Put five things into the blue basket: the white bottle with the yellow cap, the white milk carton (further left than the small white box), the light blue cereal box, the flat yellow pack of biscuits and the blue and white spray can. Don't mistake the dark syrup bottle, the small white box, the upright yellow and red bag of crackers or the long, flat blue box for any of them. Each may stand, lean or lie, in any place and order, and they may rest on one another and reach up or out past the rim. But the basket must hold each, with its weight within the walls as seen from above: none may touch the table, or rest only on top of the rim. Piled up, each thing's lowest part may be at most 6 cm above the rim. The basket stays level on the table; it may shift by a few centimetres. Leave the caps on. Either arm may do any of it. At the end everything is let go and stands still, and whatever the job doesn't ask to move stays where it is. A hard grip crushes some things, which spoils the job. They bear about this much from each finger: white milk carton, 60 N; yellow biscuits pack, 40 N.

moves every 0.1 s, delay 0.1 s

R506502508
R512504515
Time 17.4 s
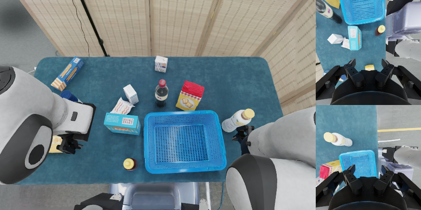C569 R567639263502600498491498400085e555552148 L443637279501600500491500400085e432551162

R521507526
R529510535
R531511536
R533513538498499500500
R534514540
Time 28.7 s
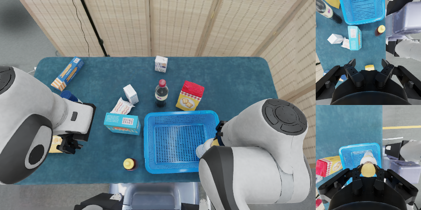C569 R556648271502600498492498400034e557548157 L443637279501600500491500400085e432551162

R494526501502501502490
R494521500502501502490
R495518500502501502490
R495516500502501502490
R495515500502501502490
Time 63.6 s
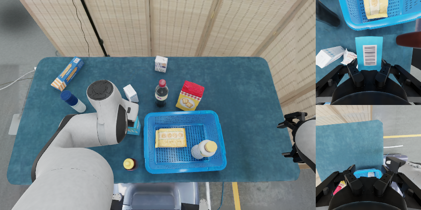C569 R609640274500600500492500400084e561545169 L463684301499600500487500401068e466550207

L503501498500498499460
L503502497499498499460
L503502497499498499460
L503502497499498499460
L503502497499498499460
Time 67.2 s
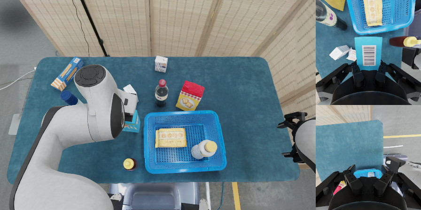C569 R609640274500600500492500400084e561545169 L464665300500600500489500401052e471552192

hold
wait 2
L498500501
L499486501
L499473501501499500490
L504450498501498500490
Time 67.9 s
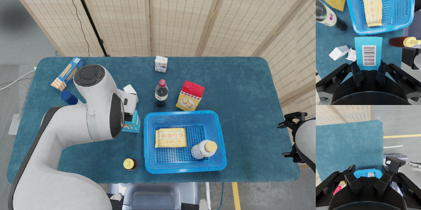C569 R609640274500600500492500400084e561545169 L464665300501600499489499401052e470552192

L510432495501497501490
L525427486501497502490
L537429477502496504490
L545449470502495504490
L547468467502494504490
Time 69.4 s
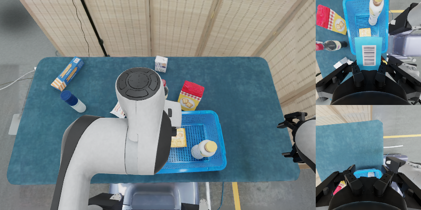C569 R609640274500600500492500400084e561545169 L497642282502600499497499400052e478563165

L527513477501496503490
L528515477502495502490
L532518475502495502490
L525515480502496502490
L525518481503496502490
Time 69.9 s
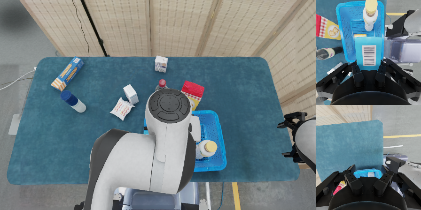C569 R609640274500600500492500400084e561545169 L510648273502600498499498400052e479566160

L526522483503495502490
L527525483503494501490
L523533486503495502490e510518488
L518538490504496502490e512517490
L509544495504496502490
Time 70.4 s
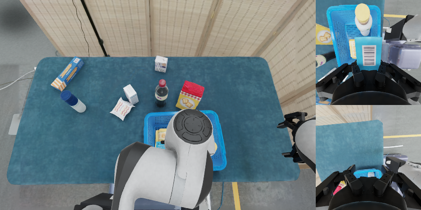C569 R609640274500600500492500400084e561545169 L519655267501600497501497400052e480569158

L501546501504496502490
L496535505503496502490
L495530506503497501490
L496526507503498501490
L498525506503499501490
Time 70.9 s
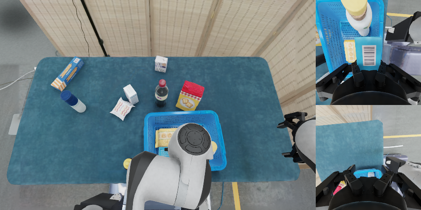C569 R609640274500600500492500400084e561545169 L522671264501600498504498400052e484572158

L498523504
L498517504
L498514504
L498513504
L498513504
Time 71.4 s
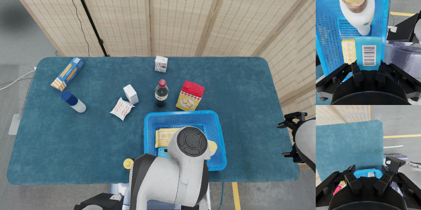C569 R609640274500600500492500400084e561545169 L522677265500600498504498400052e486573159

L498513504
L498513504
L498513504
L498510504
L498507504e502501502
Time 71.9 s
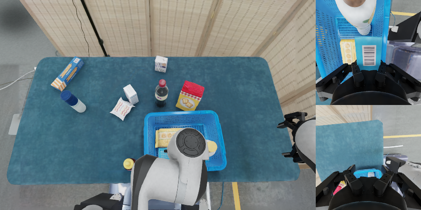C569 R609640274500600500492500400084e561545169 L522681265500600499504499400052e487574160

L498505504e501500501
L498504503
L498504502
L498504502
L499503502
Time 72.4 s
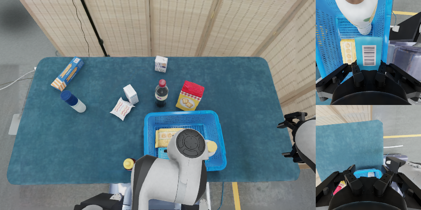C569 R609640274500600500492500400084e561545169 L522681265500600500504500400052e488574160

L500502501
hold
hold
hold
hold
L500500500500500499533
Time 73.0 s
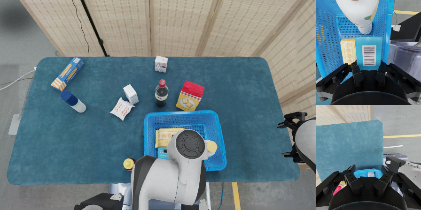C569 R609640274500600500492500400084e561545169 L522682266499600501504501400052e488574160

L500500500500500499533
L500500499499500499533
L499500499499500500526
L499500499499500500518
L499500499499500500509
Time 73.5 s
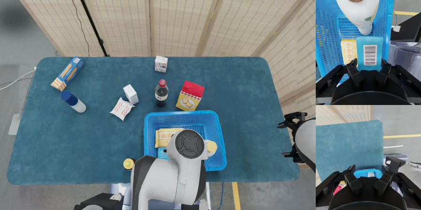C569 R609640274500600500492500400084e561545169 L522682266500600501504501400080e488574161

hold
hold
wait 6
L499488499
L499477499
L499461499
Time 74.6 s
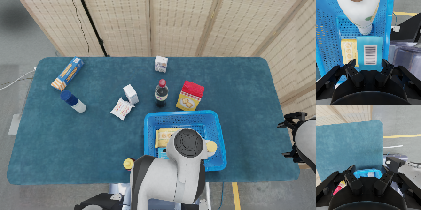C569 R609640274500600500492500400084e561545169 L522681266501600500505500400085e487573161

L501450497
L499450501501507501500
L496455506501513502500
L488468517501517502500
L482479526500518502500
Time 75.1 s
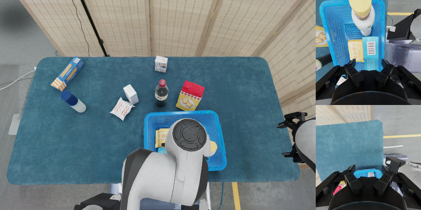C569 R609640274500600500492500400084e561545169 L520666269502600500497501400085e483570159

L478487531499518502500e497480530
L477493536499515501500e499478538
L478497540499514500500
L479499543500513499500
L487499532500510500500
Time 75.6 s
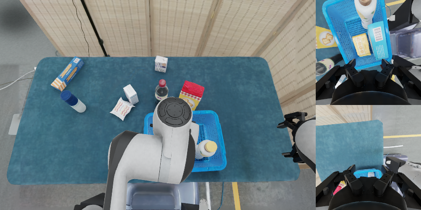C569 R609640274500600500492500400084e561545169 L511662279500600500479500402085e483566167

L489502532500509500500
L489503534501510500500
L485505540501511501500
L489504533501509501500
L488504535501510500500
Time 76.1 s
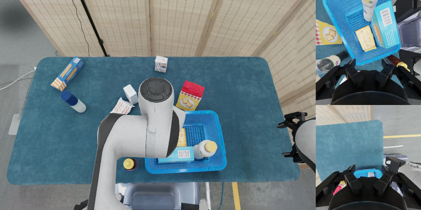C569 R609640274500600500492500400084e561545169 L502663291500600499467499406085e483561179

L487503537501511500500
L484504541501513500500
L489503533501510500500
L488503534501511500500
L487503536502512500500
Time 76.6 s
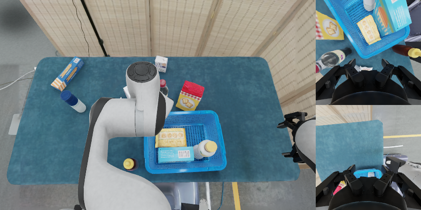C569 R609640274500600500492500400084e561545169 L493666304500600499455499411085e482558194

L485504541502513500500
L489503533501510500500e490496534
L487503535501509500500e490497535
L487503537501509500500
L484504542502510500500
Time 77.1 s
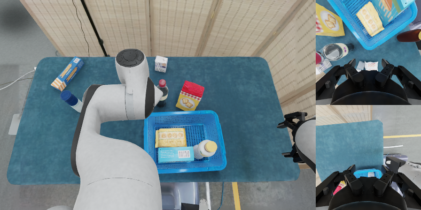C569 R609640274500600500492500400084e561545169 L485668315501600499444499417085e480558207

L488503534502508501500
L486504535502508501500
L485506536501509502500
L483508540501511502500
L485508534501508503500e502512530
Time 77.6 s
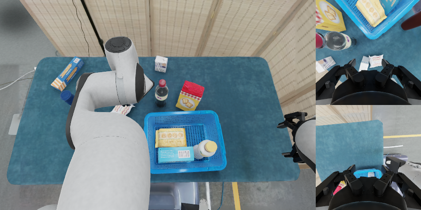C569 R609640274500600500492500400084e561545169 L478670327503600499436501423085e478559218

L485510532501509504500
L488512528501510504500
L489513527501510504500
L490514525501509505500
L491513522501508505500
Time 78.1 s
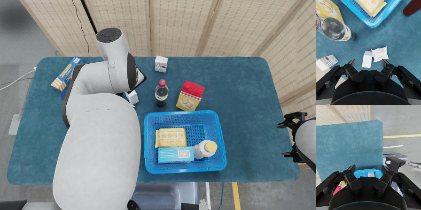C569 R609640274500600500492500400084e561545169 L472672336504600500428503431085e476561227

L494512519500506504500
L496511516500505504500
L498512514500505503500
L499513512500507503500
L500515511500507503500
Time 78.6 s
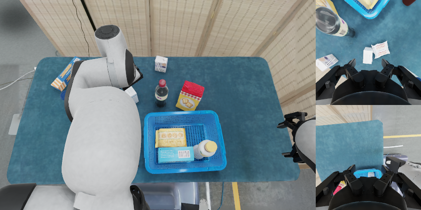C569 R609640274500600500492500400084e561545169 L469674341502600500423502436085e476564231

L500515511500508502500
L501513510500505502500
L501511509500503502500
L503509508
L504508507
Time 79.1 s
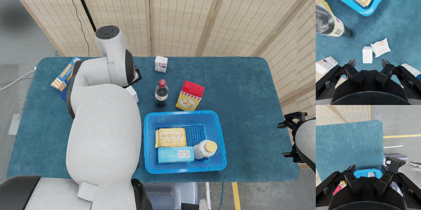C569 R609640274500600500492500400084e561545169 L468676342502600499419501442085e476565233

L504508506
L504508506
L502507506
L501506504
L500503503
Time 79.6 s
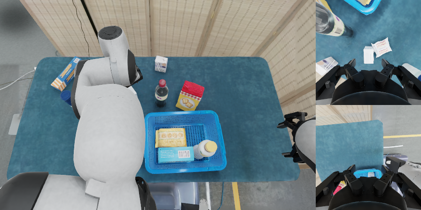C569 R609640274500600500492500400084e561545169 L469677343501600499418500442085e478567234

hold
hold
L500497499
L500498498
L501498498
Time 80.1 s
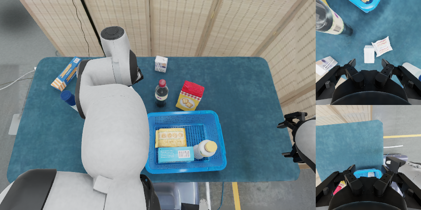C569 R609640274500600500492500400084e561545169 L468678344499600500418499442085e479568235

L501498498
L501498497
L501498497
L501498497
L501498497
L501498497
L501499497
L500499498
L500500498
L499501498
L499501498
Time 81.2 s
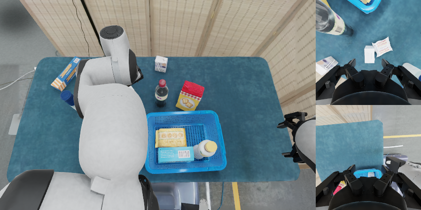C569 R609640274500600500492500400084e561545169 L469677344500600500418500442085e478568235

L499501498
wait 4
L500509499
L500519498
L501532498
L500542501
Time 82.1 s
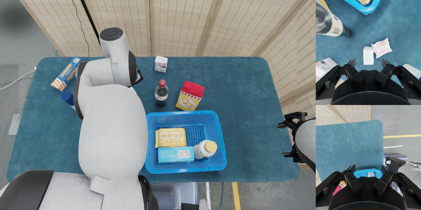C569 R609640274500600500492500400084e561545169 L469679343501600498418500442085e478567235

L498546505
L495547508502499502500
L493539510503499503500
L494532511503499502500e506518516
L495521511502499502460e503513513
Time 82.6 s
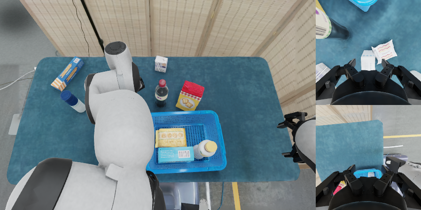C569 R609640274500600500492500400084e561545169 L470692340501600498418500442085e481572238

L496514511502499501460
L496508511502499501460
L496506511502499501460
L497506511502500501460
L498506510502500501460
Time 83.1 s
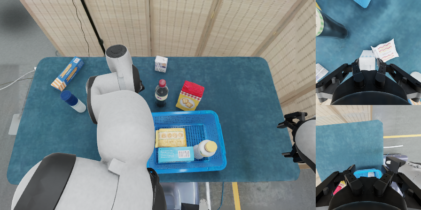C569 R609640274500600500492500400084e561545169 L469695340501600498418500442055e481573239

L498506509502500501460
L498506507501500501463
L497506506501500501463
L497506506501500501464
L497506506
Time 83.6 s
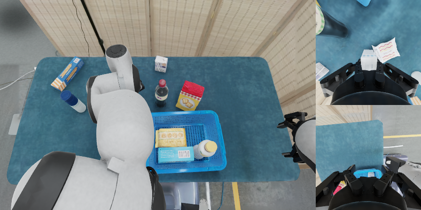C569 R609640274500600500492500400084e561545169 L469695342501600499419501442036e481573240

L497506506
L497506505
L497506505
L497498505
L497490505
L498474504
L498459503
L499447501
L502439495
L505450490
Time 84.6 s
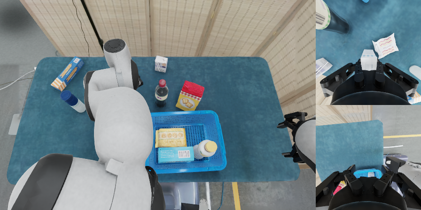C569 R609640274500600500492500400084e561545169 L467689346499600502418501443036e480572239

L506464487497498499490e483476484
L504478485496498499490e486482489
L502486485496498500490
L502489485496498500490
L503490486497498499490
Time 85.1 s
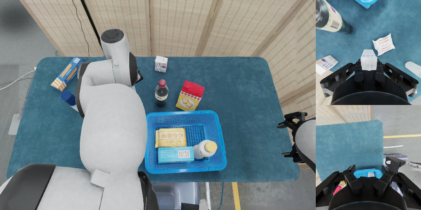C569 R609640274500600500492500400084e561545169 L468680346500600503418501443036e478568236

L503489488498498499490
L503491491
L501494493
L499497496
L498500499
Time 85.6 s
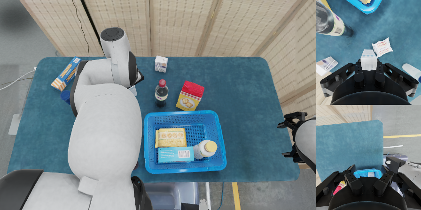C569 R609640274500600500492500400084e561545169 L469678343500600500419500442036e476565235

L498501501
L499502502
L500501502
L500501503
L499501503
L499501503
L498501503
L499502503
L499502503
L499502503
L500501503
L500501503
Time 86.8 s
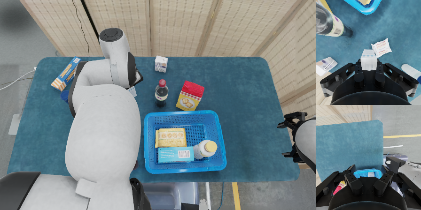C569 R609640274500600500492500400084e561545169 L469678342500600500419500442036e476565234

L500500503
L500499503
L500499502
hold
hold
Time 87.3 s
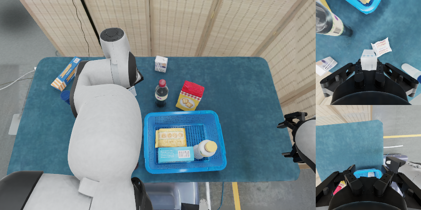C569 R609640274500600500492500400084e561545169 L469678343500600500419500442036e476565234

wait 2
L501487499500502499490
L502474499500503499490
L509456490499506499490
L517441479498509499490
L527445467498509498490
L533456459497507496490
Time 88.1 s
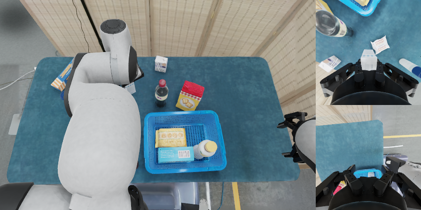C569 R609640274500600500492500400084e561545169 L470667343496600503415498447036e475562230

L534470453497506496490e455465467
L523486459496504496490e461473477
L522494457496504496490
L523498457496503496490
L528499454497504496490
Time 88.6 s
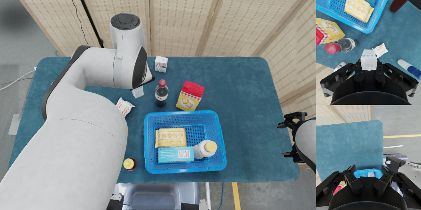C569 R609640274500600500492500400084e561545169 L481657333497600502412498453036e467554220

L524500463498503496490
L527502462499503496490
L527505461499503496490
L530506457499504496490
L525506464498503495490
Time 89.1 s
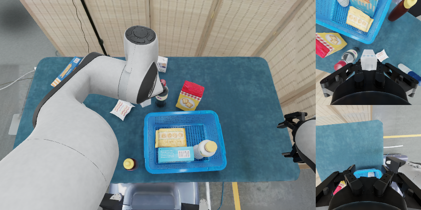C569 R609640274500600500492500400084e561545169 L489656323496600501410497456036e461550215

L526506463498503495490
L527507463498503495490
L531507459499504496490
L526506466499503495490
L528507464498503495490
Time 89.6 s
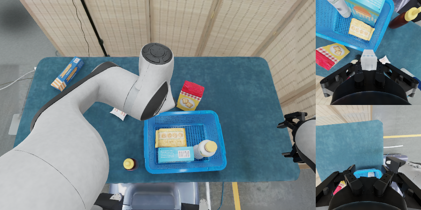C569 R609640274500600500492500400084e561545169 L500659311496600501408497461036e453547213

L529508463498503495490
L532510460498504496490
L526508467499503497490
L527511466499504497490
L528513466499504497490
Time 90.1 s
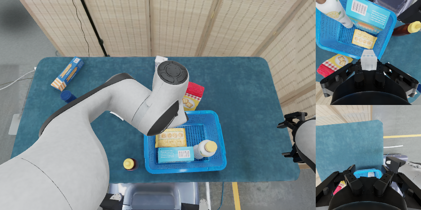C569 R609640274500600500492500400084e561545169 L509662301497600501407498464036e449546213

L531517462499505497490
L524513469499503497490
L522521471499503497490
L519526476499502497490
L515525481
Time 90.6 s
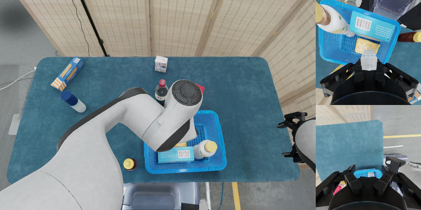C569 R609640274500600500492500400084e561545169 L518667291499600500405499468036e452547211

L509528487
L506528493
L503528496e525507498
L501526498e522507501
L500520499
